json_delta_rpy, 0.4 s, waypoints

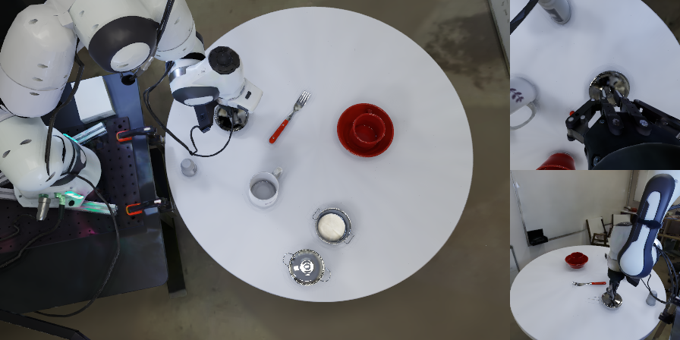R 433 131 50, 0 0 -100, -14 99 0, 24. Camera 399 -397 1415, 5 25 -97, 98 -19 0

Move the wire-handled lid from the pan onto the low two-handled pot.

{"arm": {"position": {"x": 0.4, "y": 0.7, "z": 0.3}, "rotation": {"roll": -0.4, "pitch": 0.2, "yaw": 0.1}, "grip": 0.00}}
